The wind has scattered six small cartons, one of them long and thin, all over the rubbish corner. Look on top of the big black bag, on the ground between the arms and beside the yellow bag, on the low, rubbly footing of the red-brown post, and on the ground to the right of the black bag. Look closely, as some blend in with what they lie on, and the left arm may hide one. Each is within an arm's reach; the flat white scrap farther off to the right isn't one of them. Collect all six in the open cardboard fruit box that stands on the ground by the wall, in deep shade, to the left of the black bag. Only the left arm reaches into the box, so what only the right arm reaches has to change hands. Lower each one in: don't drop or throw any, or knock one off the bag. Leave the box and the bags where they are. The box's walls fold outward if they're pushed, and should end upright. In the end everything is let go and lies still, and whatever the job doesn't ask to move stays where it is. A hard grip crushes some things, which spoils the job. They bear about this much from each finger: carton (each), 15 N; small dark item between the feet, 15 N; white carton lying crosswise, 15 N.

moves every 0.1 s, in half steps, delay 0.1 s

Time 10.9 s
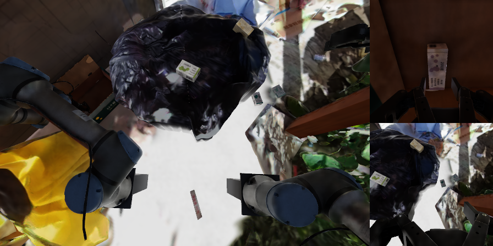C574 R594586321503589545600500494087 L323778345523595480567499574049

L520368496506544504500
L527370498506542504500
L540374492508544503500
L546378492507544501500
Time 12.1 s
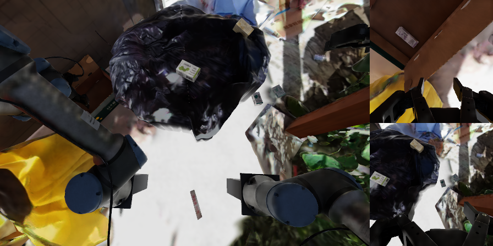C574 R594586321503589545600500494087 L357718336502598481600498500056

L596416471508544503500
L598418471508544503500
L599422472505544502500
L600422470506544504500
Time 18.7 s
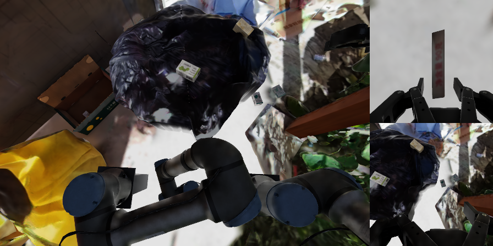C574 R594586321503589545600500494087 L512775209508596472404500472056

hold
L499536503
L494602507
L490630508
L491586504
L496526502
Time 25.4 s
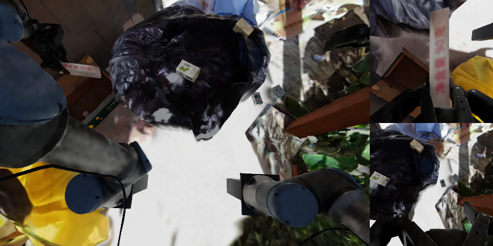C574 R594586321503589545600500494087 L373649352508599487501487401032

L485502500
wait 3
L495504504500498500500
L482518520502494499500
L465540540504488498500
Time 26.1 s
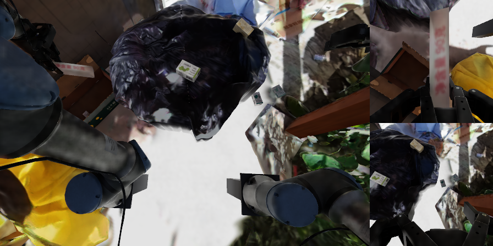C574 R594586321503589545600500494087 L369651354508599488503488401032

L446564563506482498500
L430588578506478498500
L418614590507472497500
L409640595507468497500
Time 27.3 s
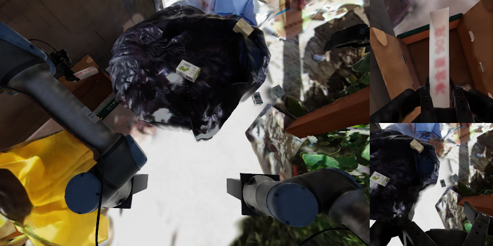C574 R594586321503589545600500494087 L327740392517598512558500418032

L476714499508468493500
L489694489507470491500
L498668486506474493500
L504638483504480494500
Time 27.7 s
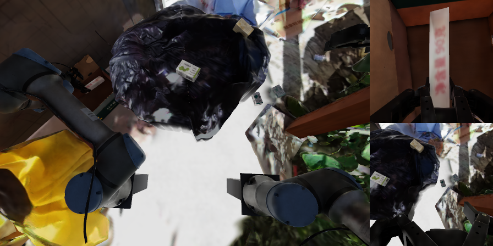C574 R594586321503589545600500494087 L324776391518596519572500431032

L507602484505486496500
L506562489503492497500
L504528494
L501508497
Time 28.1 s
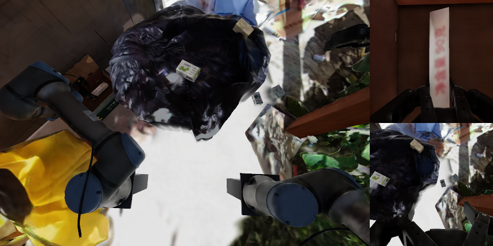C574 R594586321503589545600500494087 L325790389519596522576500436032

hold
hold
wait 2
L502500499500500500513
L502500499500500500513
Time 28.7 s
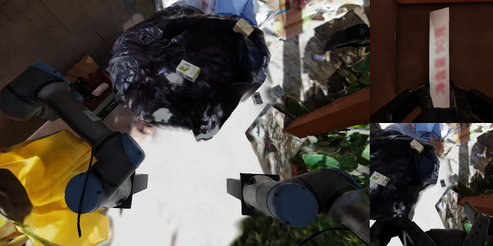C574 R594586321503589545600500494087 L325790389519596522577500436032

L500500500500500500513
hold
L503454503500498500500
L510408503500496500500
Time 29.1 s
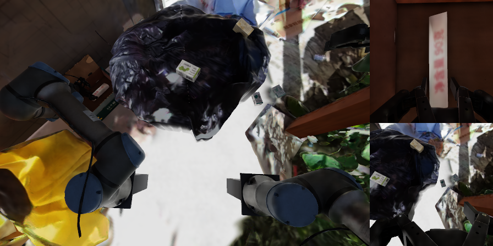C574 R594586321503589545600500494087 L325789389519596522577500436045

L519372505497484499500
L523372508496472500500
L532376509494464500500
L536378509492464501500
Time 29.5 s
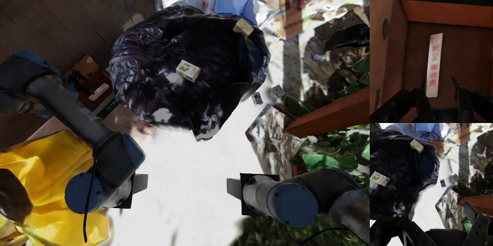C574 R594586321503589545600500494087 L329767389516596523585498448045

L544380508494464500500
L547382509494464500500
L551384509494464500500
L552384511494464500500
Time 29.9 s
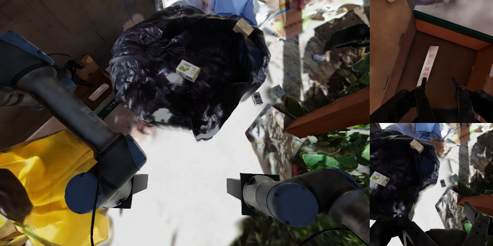C574 R594586321503589545600500494087 L339743391510597521596496472045

L556386510493464499500
L558388511494464500500
L563388511494464500539
L565390510494464500539
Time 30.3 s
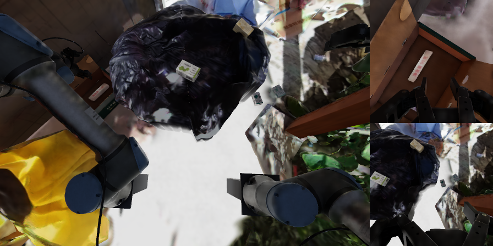C574 R594586321503589545600500494087 L348725392506598519600495492045

L565390510493464499538
L565392510493464499527
L567392509494464500515
L568394509494464500500
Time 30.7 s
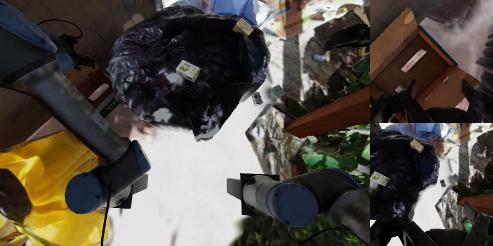C574 R594586321503589545600500494087 L360706394503599516599494516085

L571394510494464500500
L573396509494464500500
L574396511494464500500
L574396511494464500500
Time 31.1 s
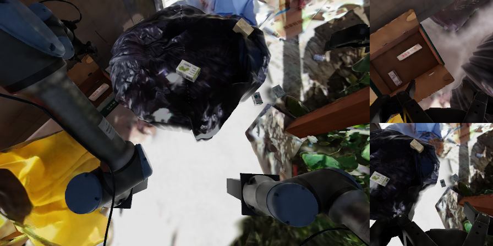C574 R594586321503589545600500494087 L373687395500599512592496538085

L574396513494464500500
L576396512494464500500
L576396512494464500500
L578398511494464500500
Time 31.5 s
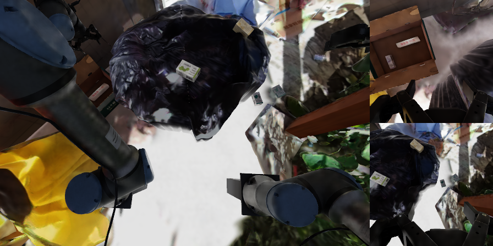C574 R594586321503589545600500494087 L388667398498600506579498561085

L580400510494464500500
L582400510494464500500
L582402510494462500500
L584402511494464500500
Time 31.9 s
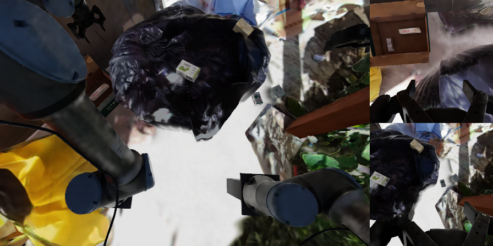C574 R594586321503589545600500494087 L401652399497600501565501576085

L586406510496464500500
L588406509496464500500
L556440505497476499500
L525472503498490501500
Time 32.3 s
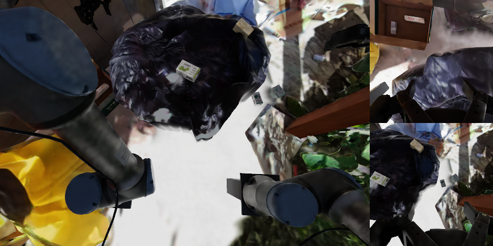C574 R594586321503589545600500494087 L416636401498600498547503588085

hold
hold
hold
hold
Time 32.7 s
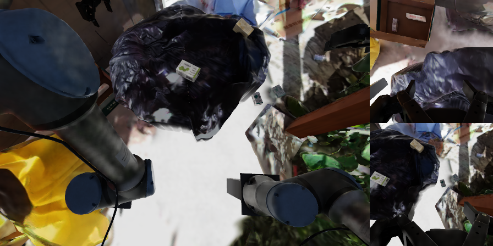C574 R594586321503589545600500494087 L416636401497600497547504588085

L528508499
L602530495502500499500
L700562481503502497500
L783588453
L699560459
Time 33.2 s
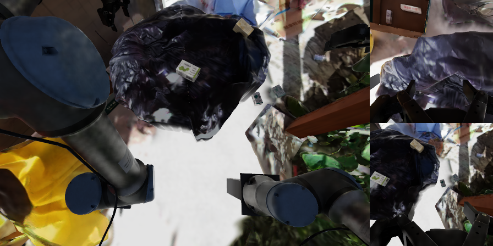C574 R594586321503589545600500494087 L446645398499600498548502588085

L712564432501500497500
L732576401502500495500
L707566409
L670554402
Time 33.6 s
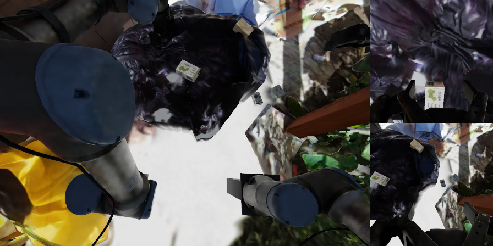C574 R594586321503589545600500494087 L488659381501600499548500588085

L644546402
L645548395499500498500
L560520452
L514504488
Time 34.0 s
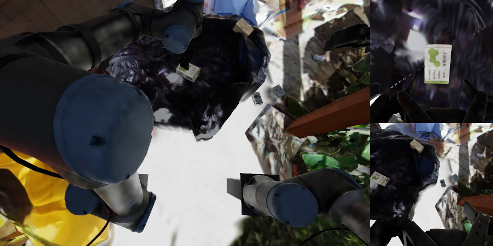C574 R594586321503589545600500494087 L507665368502600499548500588085

hold
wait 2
L499538503
L497608503502502499500
L496638502
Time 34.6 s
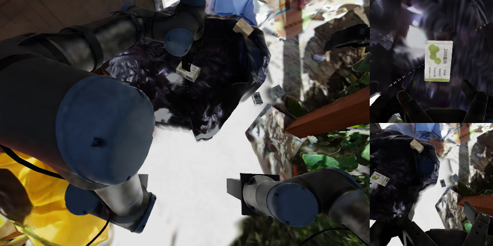C574 R594586321503589545600500494087 L507672368502600500548499588085

L496592500
L497528499
hold
hold
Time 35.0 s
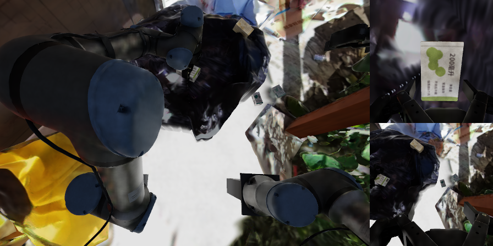C574 R594586321503589545600500494087 L507683368502600500549499587085

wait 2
L500502500500500500483
L500504500500500500483
L500506500500500500483
L500506500
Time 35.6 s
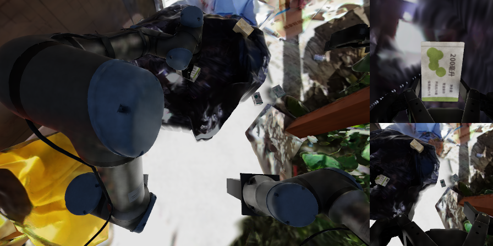C574 R594586321503589545600500494087 L507683368502600500549499587067

L500506500
L500506500
L500504500
hold
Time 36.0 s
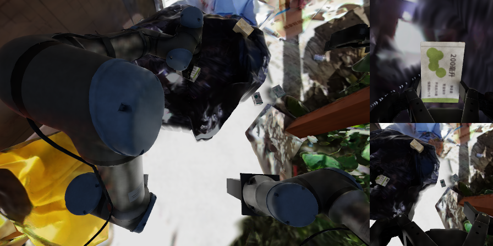C574 R594586321503589545600500494087 L507684368502600500549499587067

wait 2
L500502500500500500495
L500502500500500500495
L500502500500500500495
hold
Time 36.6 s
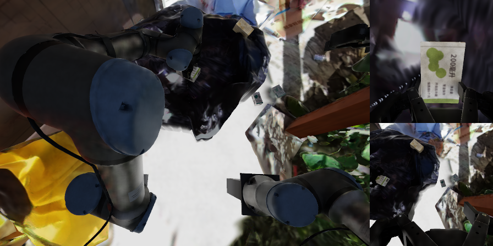C574 R594586321503589545600500494087 L507684368502600500549499587063

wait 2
L483458501
L468418500
L441392503
L427398506503504501500
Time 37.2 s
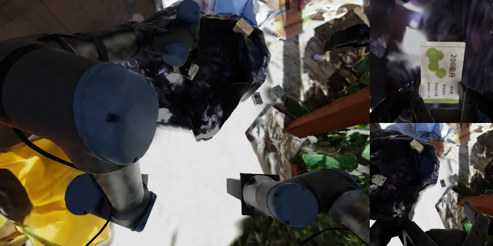C574 R594586321503589545600500494087 L502674368502600500549499587063

L412408506
L406414504
L402420503503502501500
L399422502503504501500
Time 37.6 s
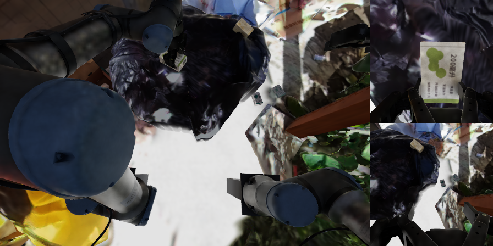C574 R594586321503589545600500494087 L485658369501600501550499586063

L399426502
L398426503503504501500
L398428503
L396424504503504501500
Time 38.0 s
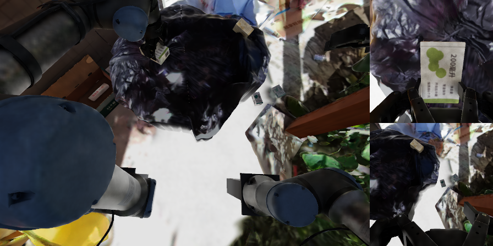C574 R594586321503589545600500494087 L467645369501600502553498585063

L396426504503504501500
L396424506
L398426505503504501500
L398426505
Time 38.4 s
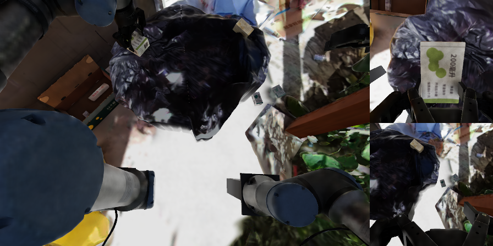C574 R594586321503589545600500494087 L448632370500600503554497584063

L398426503503504501500
L398424503
L400424504503504501500
L400422504503504501500
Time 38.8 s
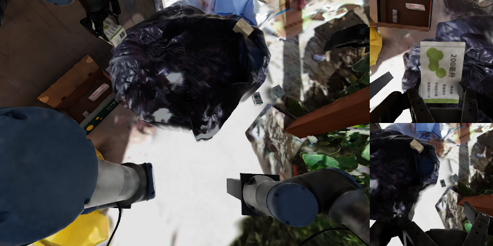C574 R594586321503589545600500494087 L429619371500600504556497583063

L436450502
L472476501
hold
hold
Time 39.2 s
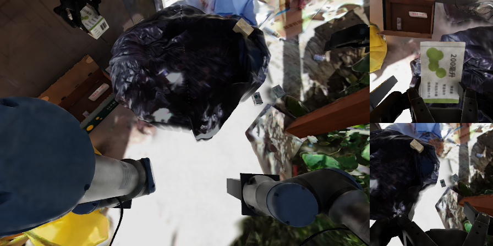C574 R594586321503589545600500494087 L421613371500600505557496582063

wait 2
L492510507
L465544531
L425596561498502501500
L384652582
L352702587496502500500
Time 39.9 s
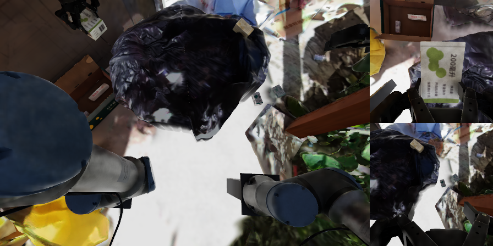C574 R594586321503589545600500494087 L410627380499600505558497581063

L326744576495502498500
L384668543
L378686524496502500500
L362722507496502500500
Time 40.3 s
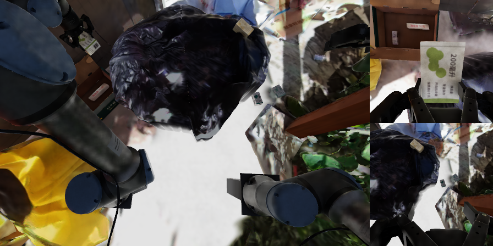C574 R594586321503589545600500494087 L387660391500600503559498581063

L377698501
L389698476
L389718455497502497500
L402694456
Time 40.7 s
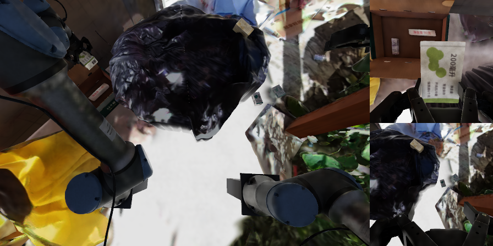C574 R594586321503589545600500494087 L359708387501600500560500580063

L423674445
L431674433497502499500
L423712408
L451660423
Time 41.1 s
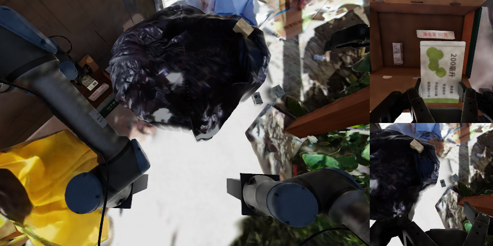C574 R594586321503589545600500494087 L348736376502600499561500579063

L474600448499500498500
L488544475
L497512493
hold
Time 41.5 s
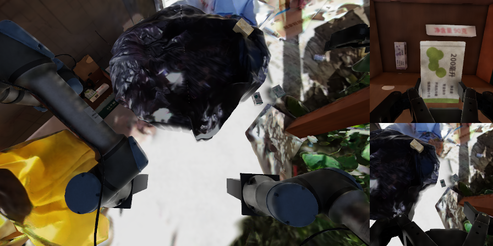C574 R594586321503589545600500494087 L345748370502600498561500579063

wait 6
L493524494
L480584482501502502500
L466654464502506504500
L466700445503506503500
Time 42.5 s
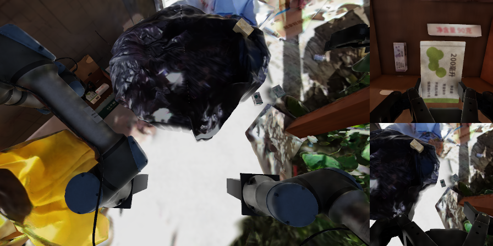C574 R594586321503589545600500494087 L341767366501600499563500578063

L477692438503506503500
L490638450
L498564475
L499516492
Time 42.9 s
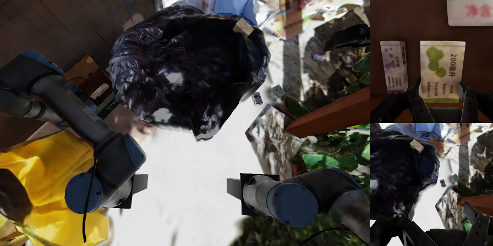C574 R594586321503589545600500494087 L339789358500600500564500577063

hold
hold
hold
L500500500501500502513
L500500500501500502513
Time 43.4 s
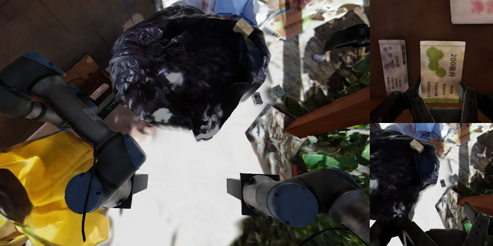C574 R594586321503589545600500494087 L339789358500600500564500577068

L500500500500500500513
hold
L500454496
L497408493
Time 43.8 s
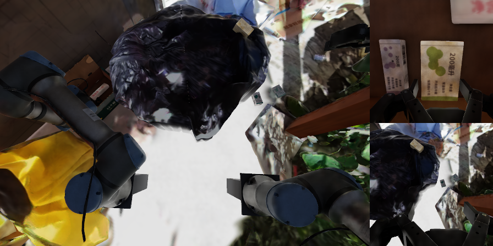C574 R594586321503589545600500494087 L339788358500600500564500577076

L499372487503506497500
L501372487503510492500
L510372483504514490500
L515372485504512490500
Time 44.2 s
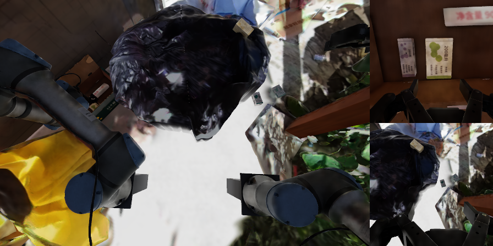C574 R594586321503589545600500494087 L340765355504600501568496573076

L524374486505512491500
L529376486504512490500
L538378487504512490500
L540380488504512490500
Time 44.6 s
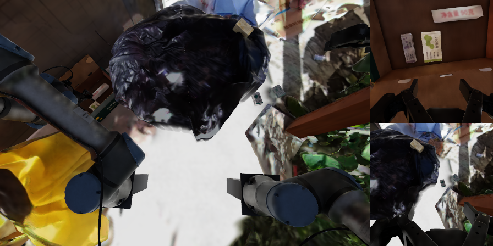C574 R594586321503589545600500494087 L345742352511599503573489568076

L548382491505512491500
L553384491505512491500
L560386493506512489500
L562386494506512489500
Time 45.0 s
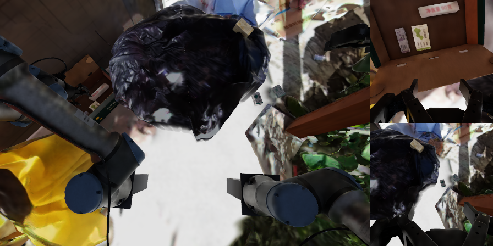C574 R594586321503589545600500494087 L356719350519598506577482561076

L566388497504512490500
L570390497505512491500
L573394498504512490500
L575396498504514490500
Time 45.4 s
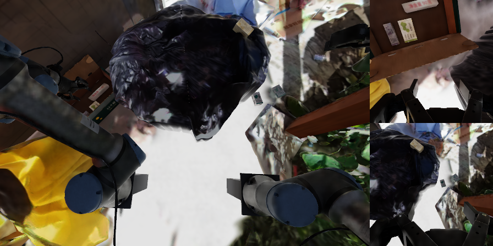C574 R594586321503589545600500494087 L367701350525597507580476555076

L577398499504514490500
L582400499505512491500
L584402500505512491500
L585402502504512490500
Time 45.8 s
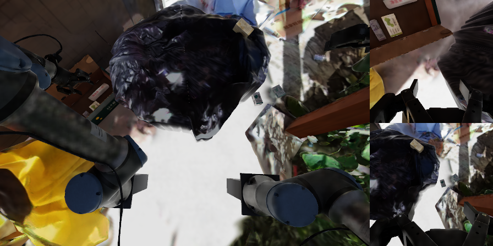C574 R594586321503589545600500494087 L383681349532594507582469547076

L585404502504514490500
L586404504506512489500
L588406505507512491500
L591408506504512490500
